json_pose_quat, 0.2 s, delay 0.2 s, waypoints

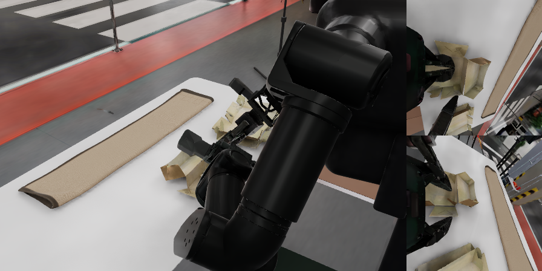R 359 -103 52, 56 37 -74, 6 -91 -41, 80. L 340 0 19, 50 -38 -78, -1 -90 43, 0. Camera -95 757 737, 43 -73 -54, -86 -51 0
{"right": {"position": [0.359, -0.103, 0.052], "rotation": [0.210, -0.932, 0.034, -0.292], "gripper": 0.080}, "left": {"position": [0.340, 0.000, 0.019], "rotation": [0.215, 0.941, 0.051, 0.256], "gripper": 0.000}}

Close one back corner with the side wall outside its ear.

{"right": {"position": [0.359, -0.104, 0.022], "rotation": [0.206, -0.931, 0.059, -0.296]}, "left": {"position": [0.338, 0.001, 0.017], "rotation": [0.211, 0.943, 0.050, 0.253]}}
